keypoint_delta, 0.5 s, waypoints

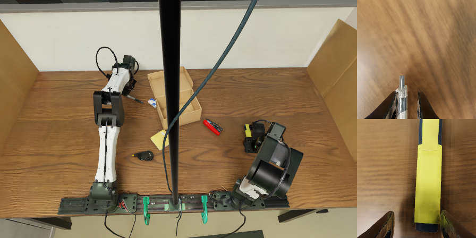R 337 883 455, -7 83 55, 100 5 4, 41. L -284 879 762, -30 91 29, 50 -11 86, 19. Camera 907, 1 83 55, 100 -1 0

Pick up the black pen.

R455446487491470533499484523 L503517500490504477510499509
